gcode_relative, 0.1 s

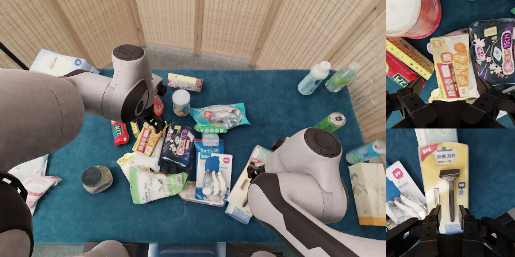R 265 -211 132, -11 8 -99, -54 -84 -1, 28. L 446 172 121, -13 3 -99, -39 -92 2, 85. Camera 147 2 851, 38 1 -93, 6 -100 2

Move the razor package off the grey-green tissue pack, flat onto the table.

T1 G91 G1 X0.2 Y-0.3 Z-0.8 A0.1 B-0.1 C0.4 S27.7
T2 G91 G1 X1.1 Y-0.9 Z-2.7 A-0.1 B0.1 C0.8 S84.9
